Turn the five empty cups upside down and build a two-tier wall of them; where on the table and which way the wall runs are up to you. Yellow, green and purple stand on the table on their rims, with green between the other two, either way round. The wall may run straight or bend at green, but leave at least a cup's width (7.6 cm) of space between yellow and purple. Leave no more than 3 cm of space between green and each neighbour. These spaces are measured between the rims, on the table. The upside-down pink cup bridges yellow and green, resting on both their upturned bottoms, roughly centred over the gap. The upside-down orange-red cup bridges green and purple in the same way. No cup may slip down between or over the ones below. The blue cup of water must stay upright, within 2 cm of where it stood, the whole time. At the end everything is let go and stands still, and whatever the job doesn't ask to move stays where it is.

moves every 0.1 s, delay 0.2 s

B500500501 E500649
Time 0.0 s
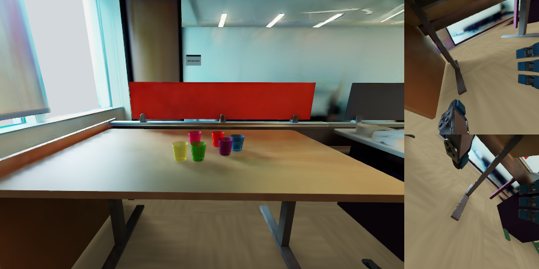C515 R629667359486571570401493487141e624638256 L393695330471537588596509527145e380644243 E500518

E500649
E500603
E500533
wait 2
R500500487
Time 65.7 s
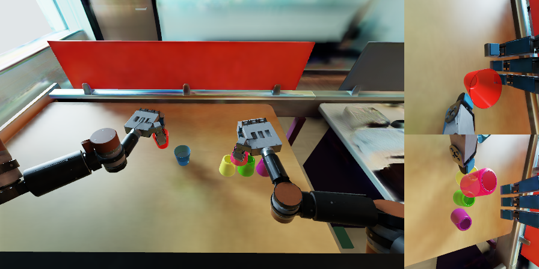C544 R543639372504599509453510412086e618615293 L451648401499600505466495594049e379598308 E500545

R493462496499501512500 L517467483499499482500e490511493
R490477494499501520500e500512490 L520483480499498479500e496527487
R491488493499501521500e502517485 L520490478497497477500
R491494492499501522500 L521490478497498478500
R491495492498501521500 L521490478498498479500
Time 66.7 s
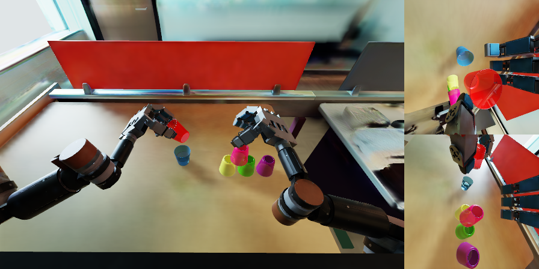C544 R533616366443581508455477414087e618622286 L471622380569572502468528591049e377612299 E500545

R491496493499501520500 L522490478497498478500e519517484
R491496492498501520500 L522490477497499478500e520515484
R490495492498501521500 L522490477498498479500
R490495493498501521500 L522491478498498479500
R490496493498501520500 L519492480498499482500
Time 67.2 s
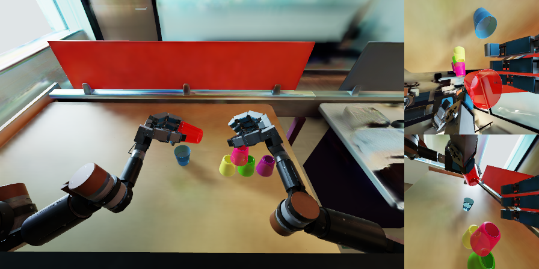C544 R528613362414550508468458415087e615628278 L483615368593536502481543588049e387623289 E500545

R490496492499501520500 L517493482498499484500
R491496493499500517500 L514494486498499487500e517502491
R492497494499500515500 L511496489498499489500e513499496
R494497496499501512500 L506497494500500495500
R495498496499501509500 L502500498
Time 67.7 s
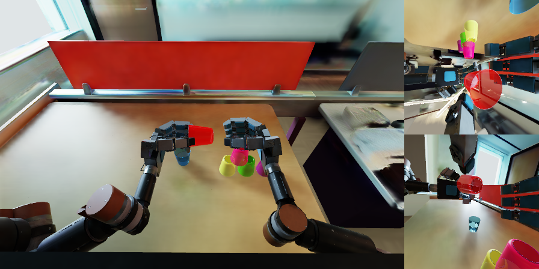C544 R523609358401514508485447416087e610632271 L492610359600504504494551586049e398628279 E500545

R497499498499500505500
Re502498504
Re503498504
hold
hold
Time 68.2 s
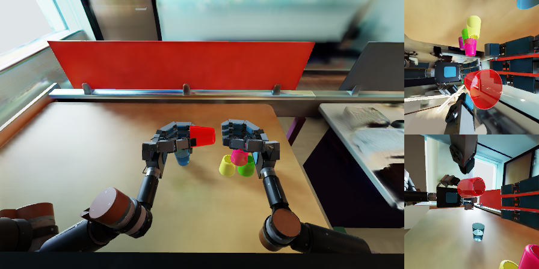C544 R521609357400503509491445417088e608632270 L493610358600502504495551586049e400628279 E500545

hold
R492501501500498501500
R484503503500496502500
R480502502
R478501500
R481499499
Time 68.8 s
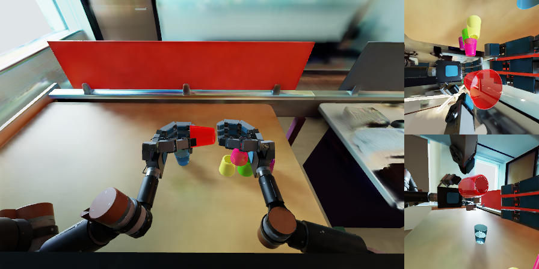C544 R516610358400501506495445417088e606631272 L493610358600502504495551586049e399628279 E500545

R484499499e490493510 Le499496507
R487499499e493492511 Le498495508
R489499499
R494502503501500500460
R498504506501500500460
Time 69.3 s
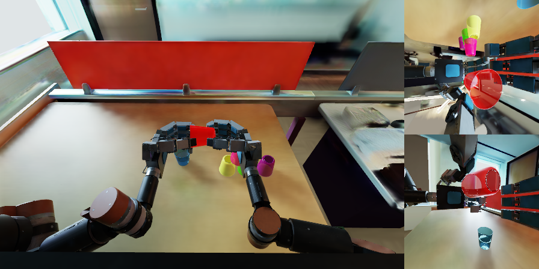C544 R507610358400501505495445417088e599628275 L493610358600502504495551586048e399627280 E500545

R499502504500500500495
R500500501500500500491e502497505
Re503497506 L501499499500500499540
L501498498500500499540
L500499497500500500525e498495508
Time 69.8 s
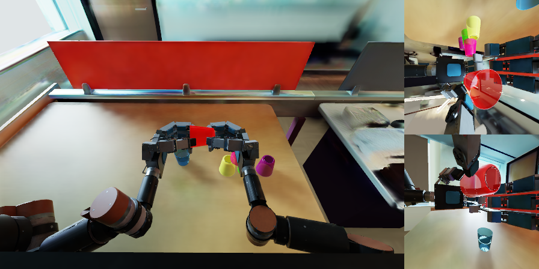C544 R506610359400501505495445417039e599627277 L492610358600502504495551586057e399627280 E500545

L500498497500500500513e498495508
R515498501500500499500 L486498498500500500505
R530496502500500498500e532501506 L471499499
R532500505500500489500e535497510 L458500500
R528503507501499480500 L449500501
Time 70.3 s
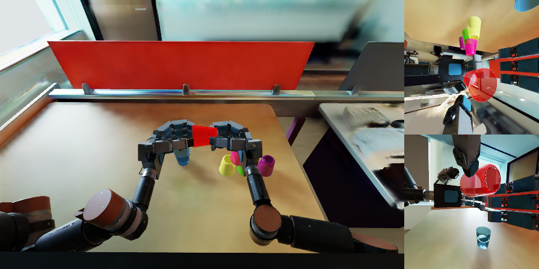C544 R511610359400502505494445416040e603627278 L488609356600501504496551586090e393626283 E500545

R528502508502499480500 L452500503e449485513
R527502508502499479500 L457500504e452466531
R527502508502499478500 L466499504
R527502508502500478500 L473498504
R526502508502500479500 L485499502e487473519
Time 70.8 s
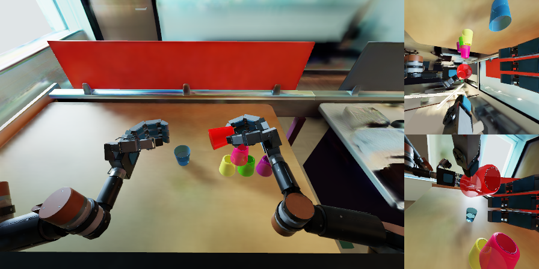C544 R526612363408540504476453415040e620623284 L464609357600501504496552585091e370619290 E500545

R525501507502499479500 L496499501
R526502507502499478500
R526502508502499479500
R526502508501499478500 Le502487511
R526502507502500478500e509490506 Le503484514
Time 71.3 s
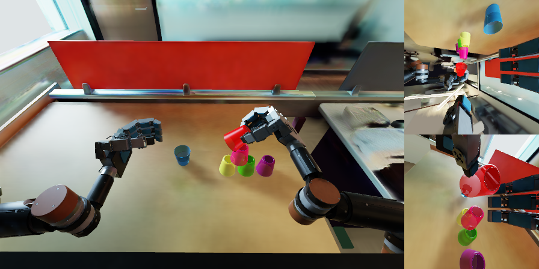C544 R539614366431572505461468414039e630616289 L459609358600501504496551586091e364610297 E500545

R525502507502500479500e507494503
R525504507501499479500
R525502508502499478500
R526502508502499478500 Le504484513
R523513507501499480500e502504496 Le505483514
